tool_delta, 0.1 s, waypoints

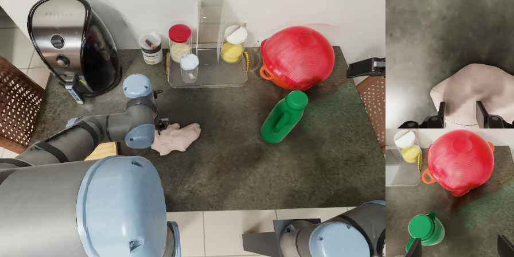R 412 434 351, -2 88 47, 100 1 3, 87. L -148 825 372, 0 100 0, 98 0 21, 39. Camera 847, 1 90 43, 100 -1 0

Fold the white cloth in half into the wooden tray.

L500500497500500500501
